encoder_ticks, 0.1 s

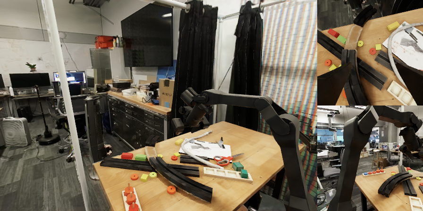R joints 0 108 105 -55 6 17, 478 -21 198, 54 -11 -83, -31 -95 -7, 86. Camera 29 552 519, 72 -64 -24, -67 -75 -1
2045,3276,3247,1428,2120,2243,86

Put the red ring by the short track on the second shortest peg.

2046,3427,3365,1397,2151,2313,86
